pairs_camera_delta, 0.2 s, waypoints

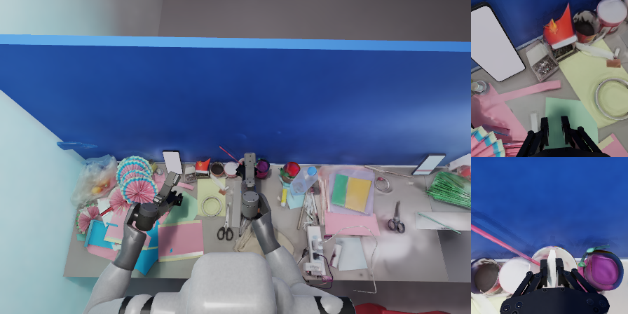R 44 29 1288, -3 -55 83, 100 -3 2, 11. L -239 153 1242, 23 -19 96, 91 39 -14, 18. Camera 1322, 1 -38 -93

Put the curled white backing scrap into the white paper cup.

R: position x=+1 y=-1 z=+1 rotation rx=+0.2 ry=+0.2 rz=-0.1 grip=-3 | L: position x=+0 y=+0 z=+0 grip=+1
